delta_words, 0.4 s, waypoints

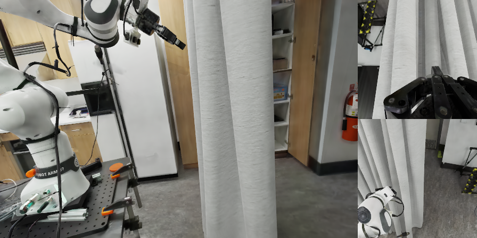R 20 -59 702, 75 66 0, -1 1 100, 0. Camera 448, -5 30 95, 99 15 0

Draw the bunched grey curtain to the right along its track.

R right 68 up 3 away 14 tipaway 1 ccw 1 tipright 6 close 1
